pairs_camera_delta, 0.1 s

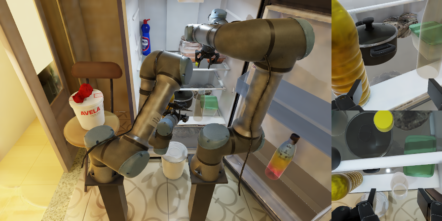R 228 -266 1180, -10 66 74, 99 12 3, 57. L 81 15 1227, 29 -23 93, 93 28 -22, 88. Camera 878, 2 -80 -60

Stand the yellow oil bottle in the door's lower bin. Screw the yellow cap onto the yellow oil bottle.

R: position x=-2 y=-6 z=+9 rotation rx=+0.5 ry=+0.2 rz=-0.8 grip=-1 | L: position x=-14 y=-4 z=+6 rotation rx=+0.5 ry=-1.9 rz=-2.1
